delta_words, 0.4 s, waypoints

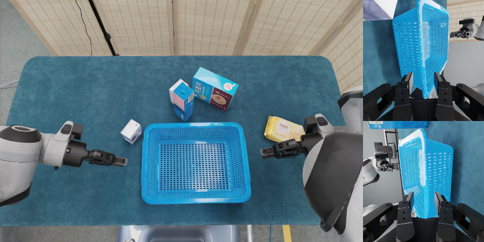R 277 694 172, -92 39 -8, 40 92 -3, 36. L -196 690 144, 90 42 -10, 41 -91 -5, 36. Camera 830, 0 92 38, 100 0 0

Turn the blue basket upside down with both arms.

R left 1 down 12 away 5 tipaway 2 ccw 1 tipleft 3 close 1 L right 10 down 11 away 6 tipnear 3 ccw 1 tipright 3
